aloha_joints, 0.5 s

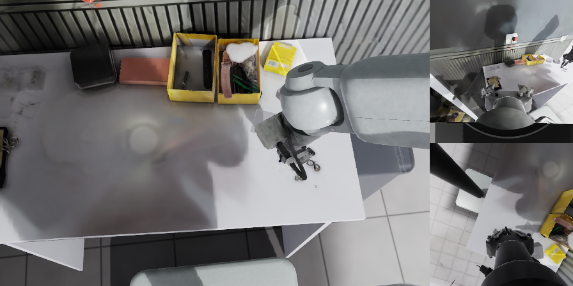R joints 69 61 -121 112 48 -23 -42, 405 -164 44, 4 -1 -100, 91 42 3, 7. L joints 133 -48 -112 -122 -52 35 49, 297 449 200, 75 -32 -58, -38 -93 2, 89. Camera 112 4 915, 36 -3 -93, -9 -100 0
[2.330, -0.838, -1.955, -2.138, -0.911, 0.619, 0.856, 1.00, 1.202, 1.056, -2.112, 1.960, 0.832, -0.394, -0.734, 0.07]

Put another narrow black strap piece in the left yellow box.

[2.330, -0.838, -1.955, -2.138, -0.911, 0.619, 0.856, 1.00, 1.201, 1.130, -2.088, 1.908, 0.807, -0.332, -0.746, 0.00]
